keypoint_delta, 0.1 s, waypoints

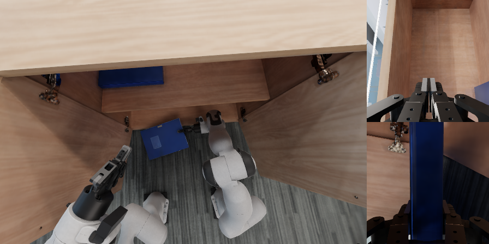R -16 1063 161, -98 13 -14, 11 98 19, 27. L -154 382 -1, 47 1 88, 0 100 -1, 1. Camera 1148, 1 98 21, 100 -1 0

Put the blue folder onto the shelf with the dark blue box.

R506476471500494523490442506 L500500501500495500500504500
